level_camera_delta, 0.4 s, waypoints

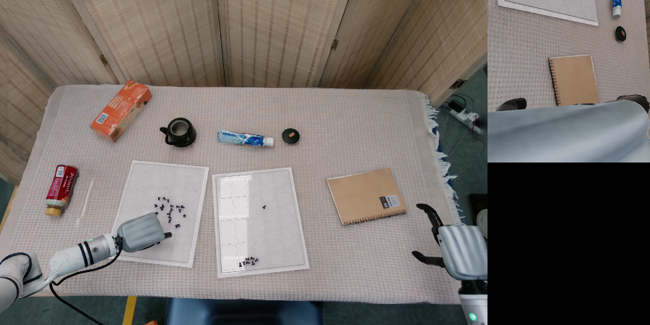R 402 679 132, -43 77 48, 3 -52 86, 103, tips -17 69 145, -20 159 147, -29 79 93, -42 84 75, -56 85 63. L -266 844 139, 12 98 -18, 89 -2 47, 15, tips 6 99 113, 25 117 142, 24 81 82, 39 86 72, 57 83 68. Camera 875, -2 91 42, 100 2 0

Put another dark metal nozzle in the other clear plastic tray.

L496522497500502500507t500500500i500500500
